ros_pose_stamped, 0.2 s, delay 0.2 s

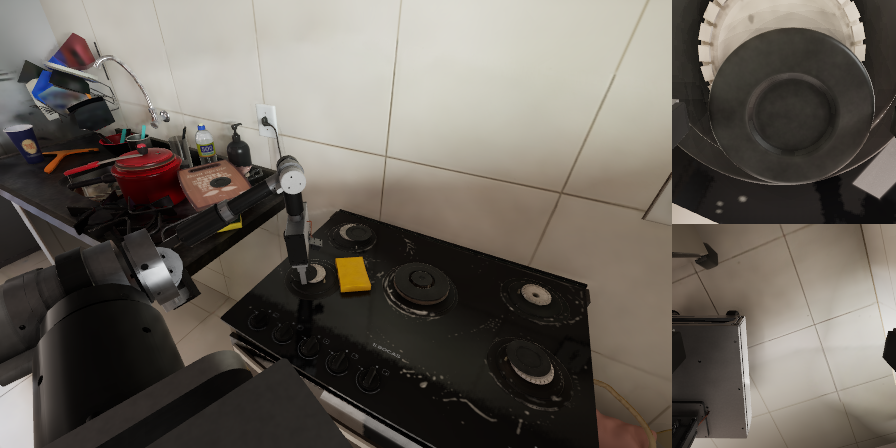R 463 -416 103, 4 1 -100, 1 -100 -1, 82. L 455 613 42, 5 -5 -100, -60 -80 1, 82. Base. Head 51 34. Camera 112 57 623, 52 64 -56, 78 -63 1
right_pose: {position: {x: 0.4630, y: -0.4159, z: 0.1035}, orientation: {x: -1.000, y: -0.004, z: -0.020, w: 0.005}}
right_gripper: {position: 0.0819}
left_pose: {position: {x: 0.4547, y: 0.6129, z: 0.0418}, orientation: {x: 0.949, y: -0.313, z: 0.033, w: 0.015}}
left_gripper: {position: 0.0819}
base: {forward: 0.0000, left: 0.0000, turn_left: 0.000}
head: {pan: 0.889, tilt: 0.593}

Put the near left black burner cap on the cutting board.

right_pose: {position: {x: 0.4631, y: -0.4158, z: 0.1034}, orientation: {x: -1.000, y: -0.004, z: -0.020, w: 0.005}}
left_pose: {position: {x: 0.4547, y: 0.6126, z: 0.0351}, orientation: {x: 0.949, y: -0.314, z: 0.036, w: 0.014}}
left_gripper: {position: 0.0549}
